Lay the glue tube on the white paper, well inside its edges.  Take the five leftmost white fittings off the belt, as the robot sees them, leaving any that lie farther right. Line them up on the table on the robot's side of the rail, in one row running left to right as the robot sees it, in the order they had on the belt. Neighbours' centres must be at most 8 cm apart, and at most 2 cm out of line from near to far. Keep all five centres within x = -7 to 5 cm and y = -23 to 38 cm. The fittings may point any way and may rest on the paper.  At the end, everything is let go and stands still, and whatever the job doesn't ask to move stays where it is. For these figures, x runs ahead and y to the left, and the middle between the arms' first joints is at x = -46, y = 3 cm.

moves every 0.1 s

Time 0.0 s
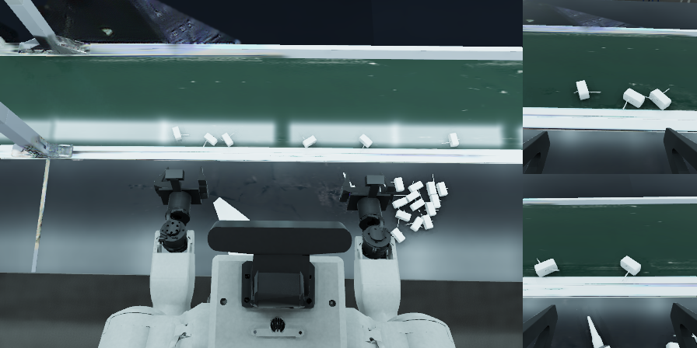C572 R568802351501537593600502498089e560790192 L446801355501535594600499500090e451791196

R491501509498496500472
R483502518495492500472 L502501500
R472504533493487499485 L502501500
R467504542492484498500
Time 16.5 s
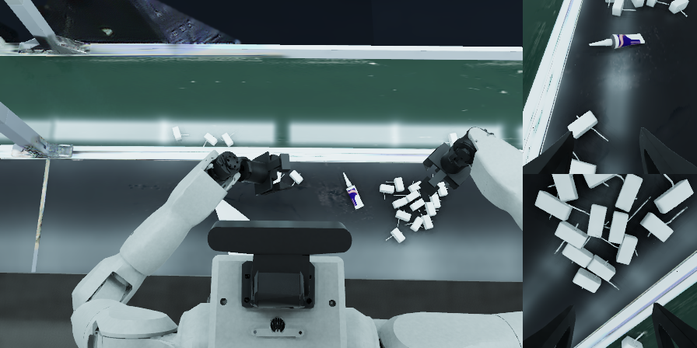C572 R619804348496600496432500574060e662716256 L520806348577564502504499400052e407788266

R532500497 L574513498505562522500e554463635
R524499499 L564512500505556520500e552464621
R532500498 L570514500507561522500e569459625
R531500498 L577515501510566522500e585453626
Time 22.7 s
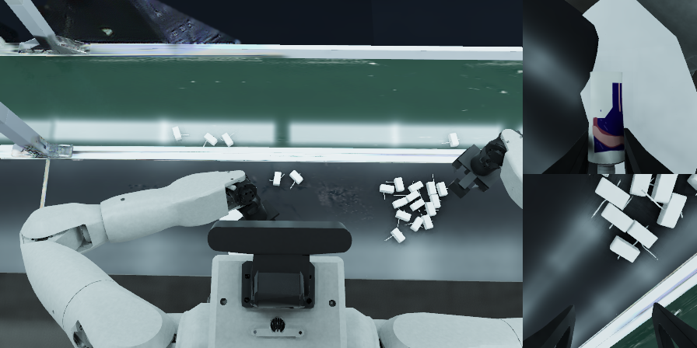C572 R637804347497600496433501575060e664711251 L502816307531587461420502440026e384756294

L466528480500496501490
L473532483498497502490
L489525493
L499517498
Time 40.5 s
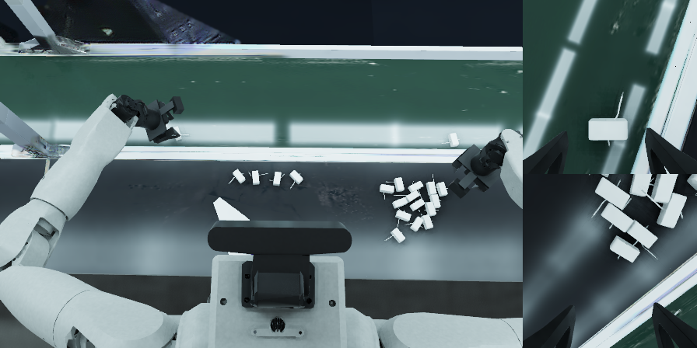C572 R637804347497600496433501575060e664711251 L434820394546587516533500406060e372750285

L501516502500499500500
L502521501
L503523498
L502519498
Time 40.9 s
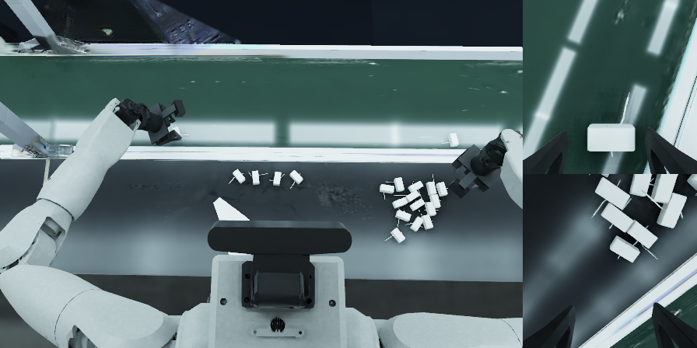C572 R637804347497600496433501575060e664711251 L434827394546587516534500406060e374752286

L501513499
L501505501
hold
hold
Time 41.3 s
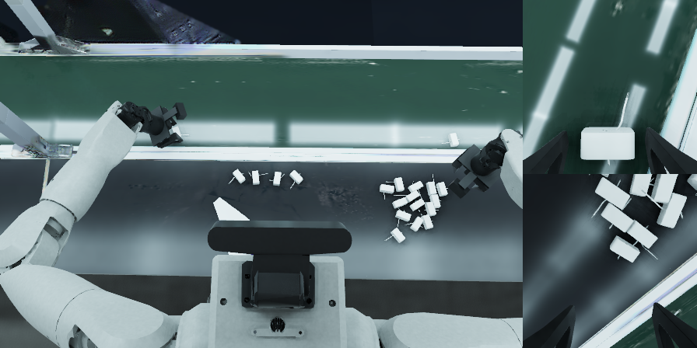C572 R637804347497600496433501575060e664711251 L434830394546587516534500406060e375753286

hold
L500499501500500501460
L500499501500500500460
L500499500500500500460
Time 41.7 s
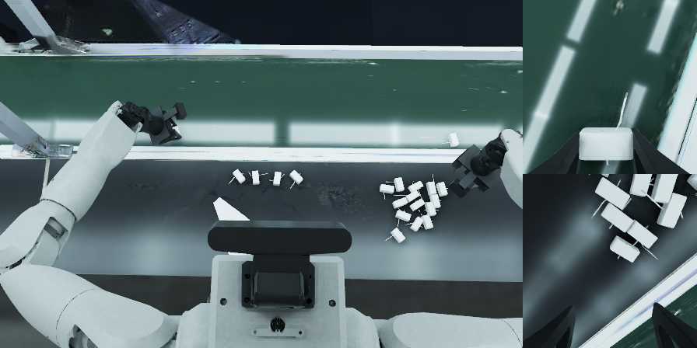C572 R637804347497600496433501575060e664711251 L434830394546587516534500406038e375753286

L500500499500500500464
L500499500500500500464
L500500500500500500464
L501489498
L503479496
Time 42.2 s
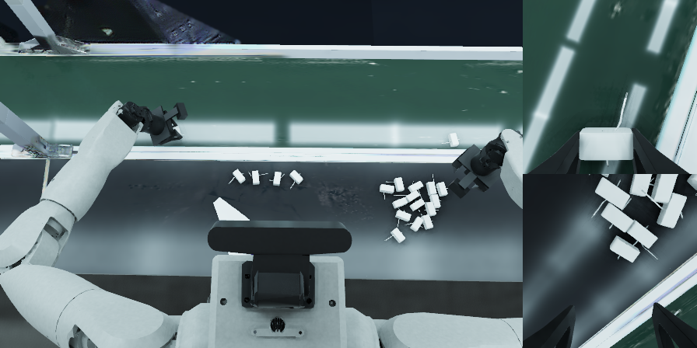C572 R637804347497600496433501575060e664711251 L436829393546587516533500406038e375753285

L515469484500499500490
L519464476500497500490
L529470463500497500490
L536484452499496501490
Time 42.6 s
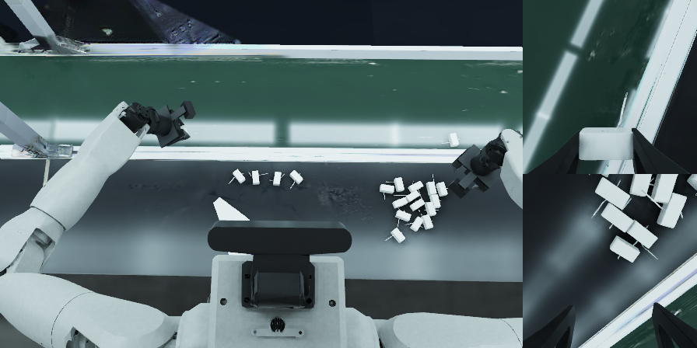C572 R637804347497600496433501575060e664711251 L445813385545587521538502408038e369750279

L542500444498497500490
L544508443498497499490
L541516448498497500490
L539522451498497500490
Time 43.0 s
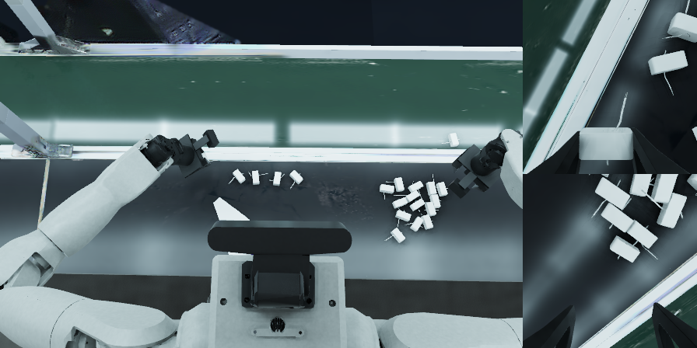C572 R637804347497600496433501575060e664711251 L458816366543588522543501410038e368752271

L530526467499497499490
L520530477
L508526489
L502519497
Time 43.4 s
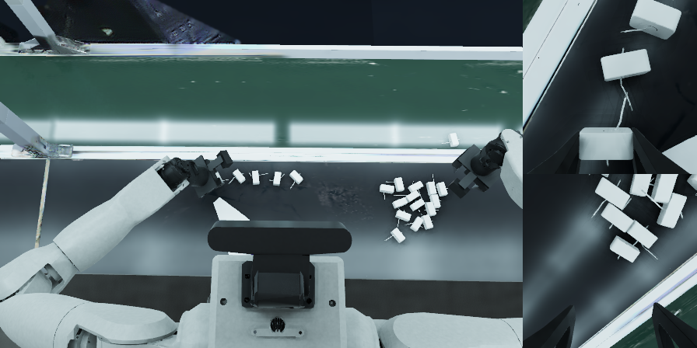C572 R637804347497600496433501575060e664711251 L467828355543588521545499411038e371760265

L499510502
L499506503
L501503500
Le498497504
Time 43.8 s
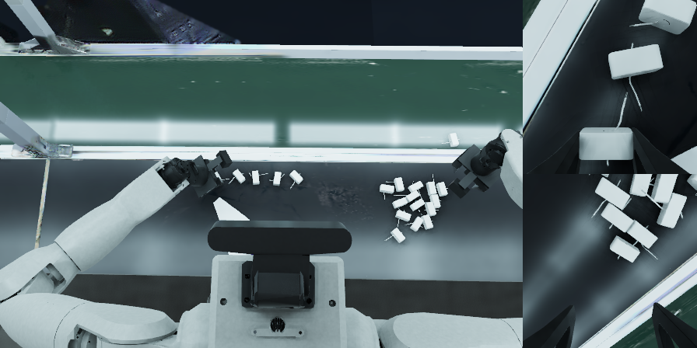C572 R637804347497600496433501575060e664711251 L467830356543588522546500411038e372760265

Le498496504
hold
L498499501
L498500501
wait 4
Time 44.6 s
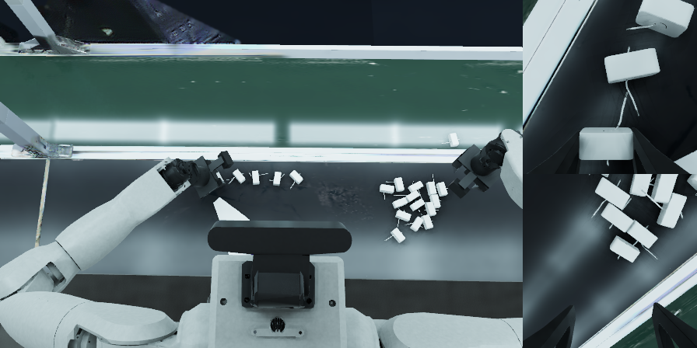C572 R637804347497600496433501575060e664711251 L468830356543587522545500411038e372760266

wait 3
L500499500500500500524
L500499500500500500524
L500499500500500500521
hold
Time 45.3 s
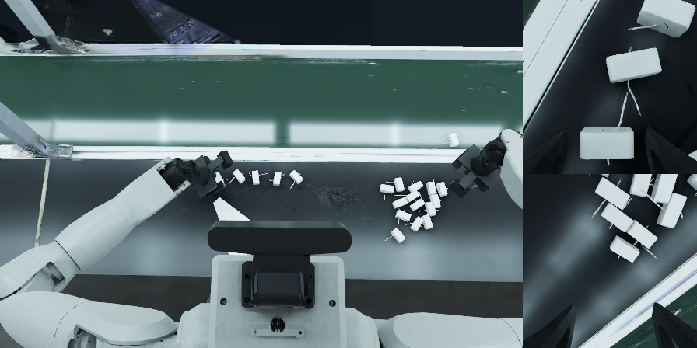C572 R637804347497600496433501575060e664711251 L467830356543587522545500411060e372760266

hold
hold
L499489499
L498478499
L486456497
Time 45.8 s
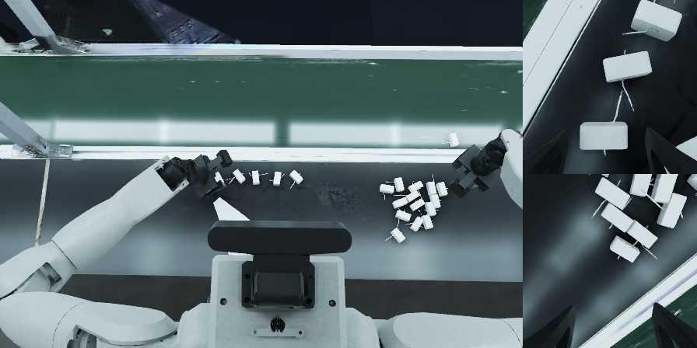C572 R637804347497600496433501575060e664711251 L467827355544587521545499411060e370759266

L473442496
L456447492
L446460489
L452478487e470447482
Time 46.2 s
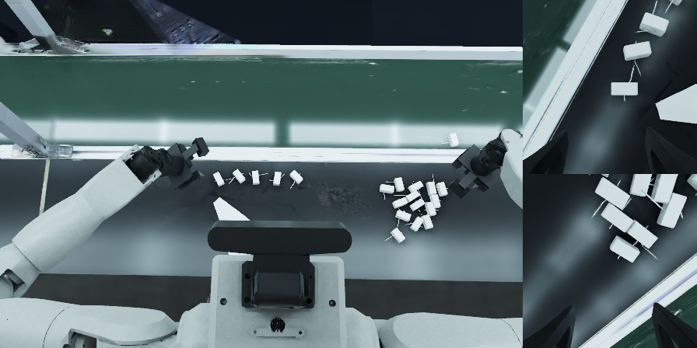C572 R637804347497600496433501575060e664711251 L452804355544587524546501411060e358741262

L460491484e477454483
L476496490e487473490
L490499497
L502501499
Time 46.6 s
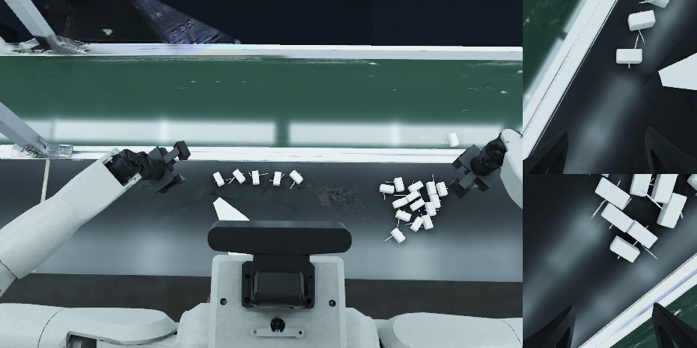C572 R637804347497600496433501575060e664711251 L443802352542588523546501411060e353730258

L505501499
L504501499
L502501499
hold
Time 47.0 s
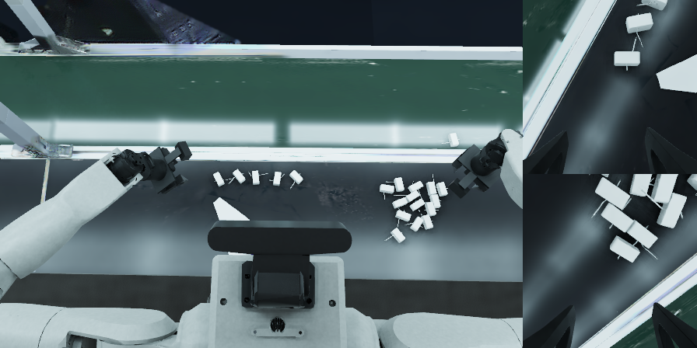C572 R637804347497600496433501575060e664711251 L444803352542588523546501411060e353731258

hold
hold
hold
hold
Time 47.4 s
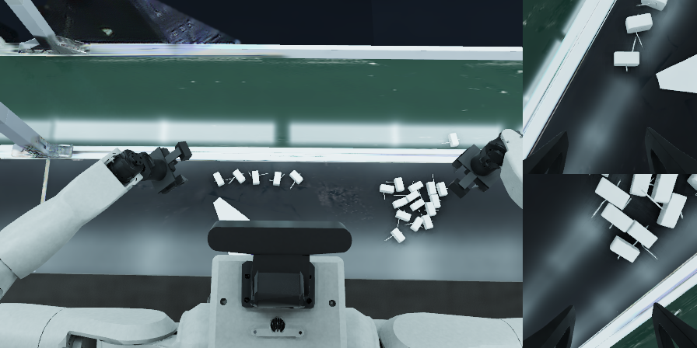C572 R637804347497600496433501575060e664711251 L444803352543588523546501411060e353731258

hold
hold
hold
hold
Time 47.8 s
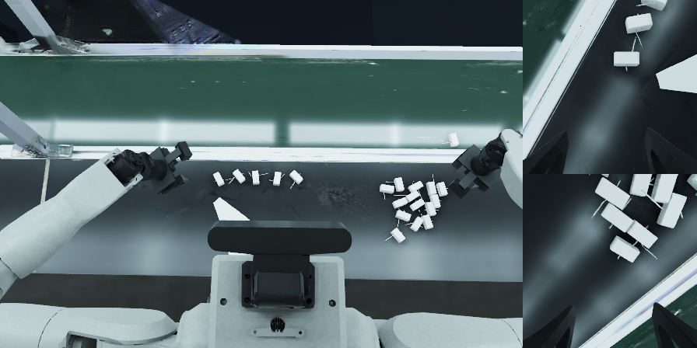C572 R637804347497600496433501575060e664711251 L444803352543588523546501411060e353731258

hold
hold
hold
hold
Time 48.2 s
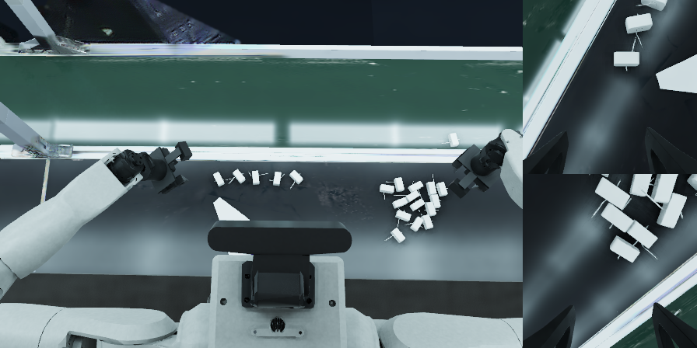C572 R637804347497600496433501575060e664711251 L444803352543588523546501411060e353731258

done
